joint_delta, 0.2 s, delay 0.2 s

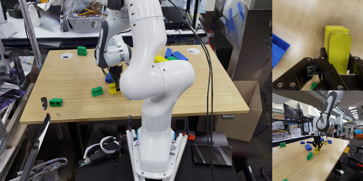R joints 24 34 2 -129 -3 164 -90, 467 239 31, 1 0 -100, -88 -47 -1, 32. Camera -683 -9 917, 78 9 -61, 11 -99 -1

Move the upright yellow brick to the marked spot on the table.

R501502498502498497503473
